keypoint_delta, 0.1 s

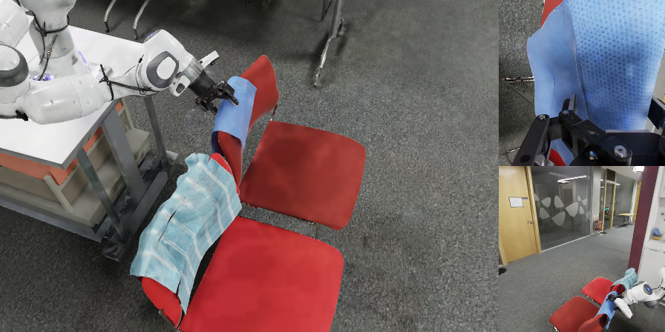R -67 976 967, 65 75 -15, 74 -66 -12, 80. Camera 1705, 0 80 60, 100 0 0

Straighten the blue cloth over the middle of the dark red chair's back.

R498496498504495495497501495
